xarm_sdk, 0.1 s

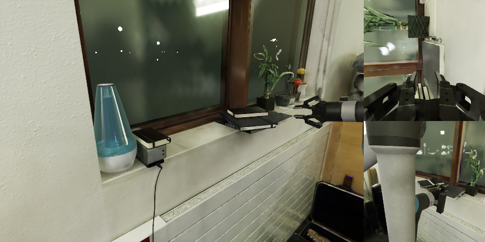R 591 -179 49, 98 1 -20, -20 0 -98, 28. Camera 239 743 288, 74 -60 -30, -64 -77 -2
arm.set_servo_cartesian([591.3, -178.7, 48.8, -101.2, 0.2, -89.6])
arm.set_gripper_position(279)

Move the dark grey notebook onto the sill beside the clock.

arm.set_servo_cartesian([589.8, -181.8, 46.2, -102.1, -0.3, -90.2])
